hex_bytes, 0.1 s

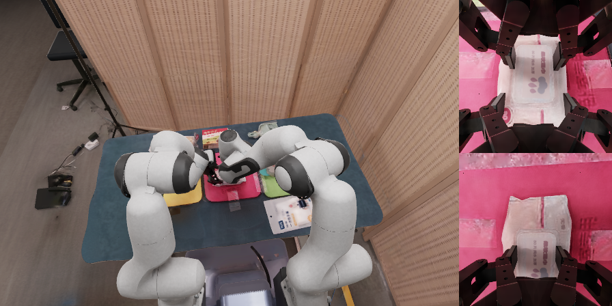R -10 1132 659, 1 100 7, 11 7 -99, 49. L -63 1151 654, 57 82 7, 12 0 -99, 72. Camera 1182, -1 82 57, 100 1 0

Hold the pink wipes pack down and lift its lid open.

80080B7EE8BF7FE7F6E5D800807801800800800A10
